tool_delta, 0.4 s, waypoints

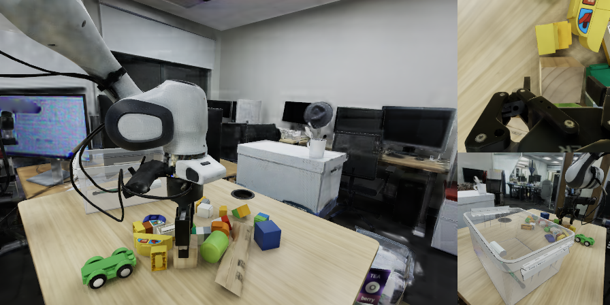R -80 323 432, 0 100 -1, -9 1 100, 74. Camera 371, 1 24 97, 100 -5 0

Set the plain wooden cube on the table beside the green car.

R499503501499500499501
